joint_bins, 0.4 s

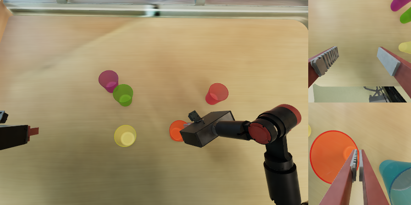R joints 129 -97 -107 -80 17 101 -4, 420 -91 76, 23 29 -93, 49 -86 -14, 3. L joints -114 -76 110 -135 -23 136 -35, 386 407 206, 27 0 -96, -1 -100 0, 70. Camera 297 60 682, 34 -5 -94, -2 -100 4

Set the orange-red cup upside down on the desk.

135 126 132 121 130 143 129 0 131 125 115 116 115 117 135 255
